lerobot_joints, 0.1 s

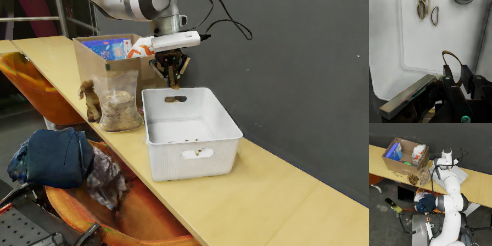R joints -6 42 6 -71 -8 123 -46, 784 -42 247, 14 -6 -99, -72 68 -14, 20. Camera 172 -446 549, 73 42 -54, 52 -85 5
{"j1.pos": -6.1, "j2.pos": 41.6, "j3.pos": 5.8, "j4.pos": -71.4, "j5.pos": -8.4, "j6.pos": 122.6, "j7.pos": -45.8, "grip.pos": 22}

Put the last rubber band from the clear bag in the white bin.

{"j1.pos": -8.5, "j2.pos": 43.2, "j3.pos": 5.5, "j4.pos": -72.3, "j5.pos": -6.9, "j6.pos": 127.4, "j7.pos": -45.4, "grip.pos": 0}
